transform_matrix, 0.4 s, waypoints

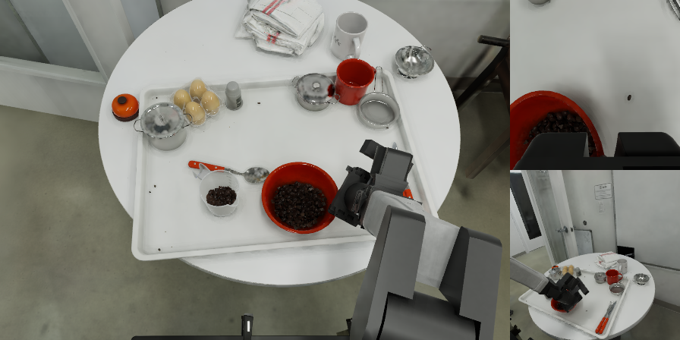R 434 -91 59, 52 11 -84, -36 -87 -34, 2. Camera 154 71 803, 45 0 -89, -1 -100 0
matrix: 0.772 -0.362 0.523 0.434 -0.483 -0.868 0.113 -0.091 0.413 -0.340 -0.845 0.059; gripper: 0.002

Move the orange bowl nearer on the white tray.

matrix: 0.761 -0.340 0.553 0.442 -0.478 -0.869 0.124 -0.095 0.439 -0.359 -0.824 0.054; gripper: 0.000
